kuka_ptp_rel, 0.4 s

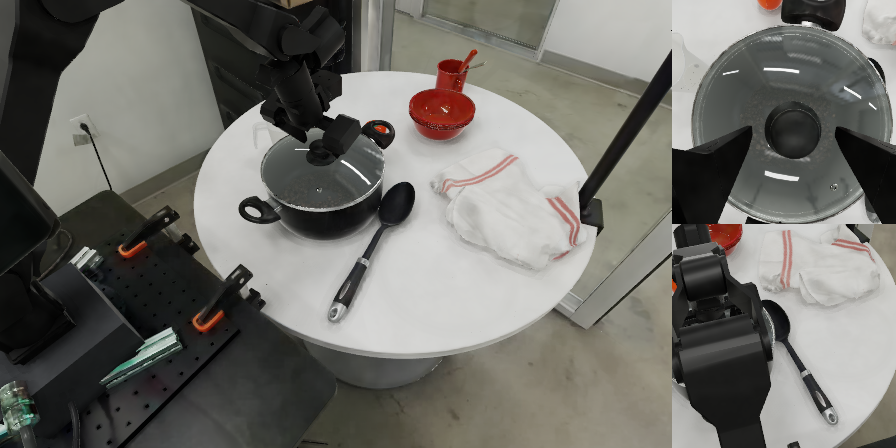R joints 0 133 92 -32 -1 -2, 495 0 158, 30 1 -95, 4 -100 0, 77. Camera 94 -403 599, 47 44 -76, 64 -76 -4

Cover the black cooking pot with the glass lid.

PTP_REL {A1 0.03, A2 -2.41, A3 0.86, A4 -2.99, A5 0.16, A6 0.02}
GRIP(86.0)
